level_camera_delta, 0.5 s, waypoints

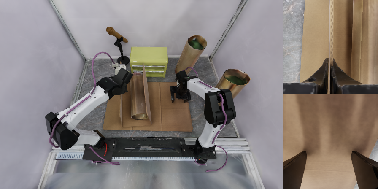R 241 833 414, -1 98 17, 100 1 0, 79. L -152 653 416, -14 71 69, 99 12 8, 2. Camera 853, -3 87 49, 100 3 0

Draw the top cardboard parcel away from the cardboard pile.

R503508496499500499501 L420518494489508512498
